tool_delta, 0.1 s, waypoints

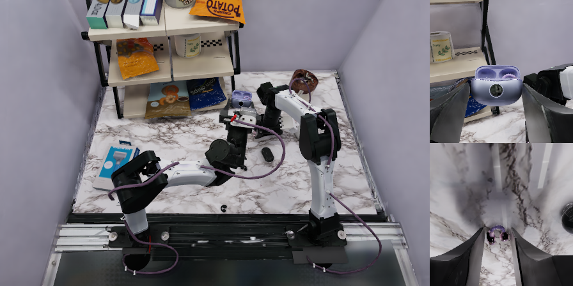R 195 946 599, 4 100 -2, -1 -2 -100, 32. L 86 639 514, 14 -35 93, 99 3 -14, 63. Camera 959, 1 86 50, 100 -1 0

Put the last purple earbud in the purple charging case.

R500500500501501501491 L500500500500500501459
